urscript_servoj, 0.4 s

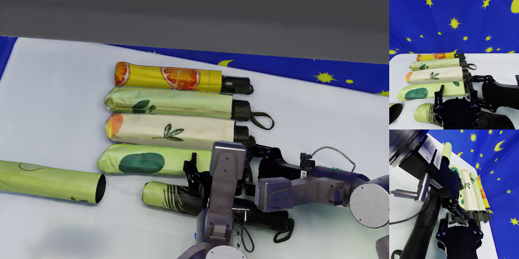R joints 18 24 -22 -78 -20 -15 57, 484 -59 32, 32 77 -56, 87 0 49, 49. L joints -11 -1 50 -93 -34 33 62, 479 -8 64, 85 3 -53, -1 -100 -7, 70. Camera 155 3 969, 39 3 -92, 8 -100 0
servoj([0.3200, 0.4219, -0.3922, -1.3599, -0.3570, -0.2684, 0.9893]) # right
rq_move(78) # right
servoj([-0.1922, -0.0105, 0.8813, -1.6196, -0.5860, 0.5731, 1.0775]) # left
rq_move(0) # left

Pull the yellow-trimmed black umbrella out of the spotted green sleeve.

servoj([0.3211, 0.4196, -0.3929, -1.3560, -0.3584, -0.2711, 0.9894]) # right
rq_move(90) # right
servoj([-0.2014, -0.0030, 0.8933, -1.6168, -0.5952, 0.5670, 1.0861]) # left
